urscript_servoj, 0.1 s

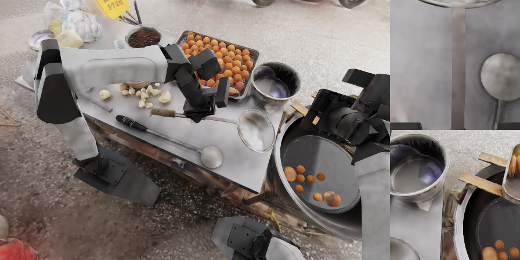R joints 1 73 71 -42 0 1, 336 -298 513, 72 1 -69, 1 -100 -1, 73. L joints -40 105 88 -54 17 34, 280 40 405, 5 -42 -90, -97 -22 5, 17. Camera -13 -90 946, 41 19 -89, 42 -91 0
servoj([0.0173, 1.2739, 1.2410, -0.7258, -0.0038, 0.0149]) # right
rq_move(5) # right
servoj([-0.6919, 1.8307, 1.5307, -0.9391, 0.2965, 0.5959]) # left
rq_move(196) # left

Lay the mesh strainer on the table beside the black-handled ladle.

servoj([-0.7010, 1.7844, 1.3462, -0.7984, 0.3527, 0.7464]) # left
rq_move(243) # left
